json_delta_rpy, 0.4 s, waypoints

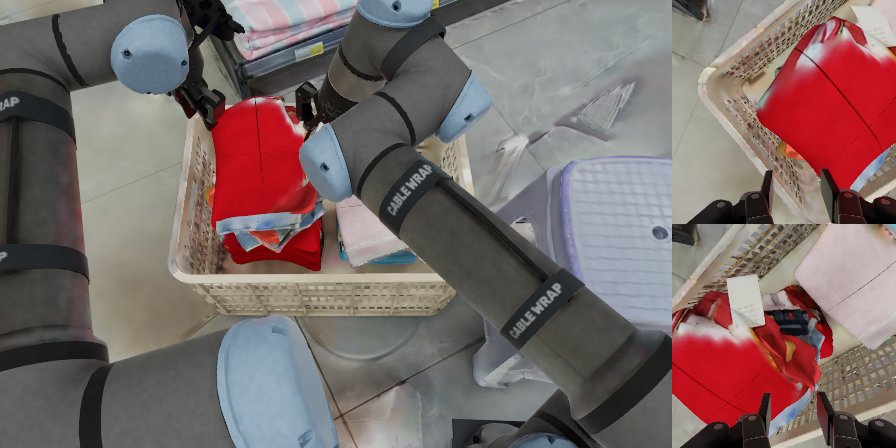R 488 88 495, -1 31 -95, -56 -79 -26, 42. L 524 288 513, -1 -1 -100, -55 -83 2, 42. Camera 56 42 1164, 40 2 -92, 3 -100 -1

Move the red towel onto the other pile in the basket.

{"right": {"position": {"x": 47.7, "y": 11.4, "z": -6.6}, "rotation": {"roll": -5.9, "pitch": -6.4, "yaw": 32.1}}, "left": {"position": {"x": -56.3, "y": -0.9, "z": -5.3}, "rotation": {"roll": 0.5, "pitch": -0.5, "yaw": 32.5}}}
